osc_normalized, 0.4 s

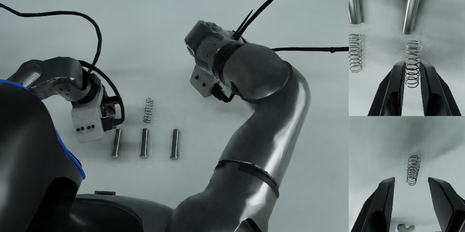R 359 -141 43, 26 -32 -91, 73 68 -3, 36. L 255 137 39, -1 -1 -100, -19 98 -1, 15. Camera -3 -198 708, 34 26 -90, 9 -96 -25

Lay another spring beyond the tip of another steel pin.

[-0.003, 0.002, -0.004, 0.003, 0.003, 0.003, 0.10, 0.049, -0.053, -0.111, 0.002, 0.005, -0.162, 1.00]
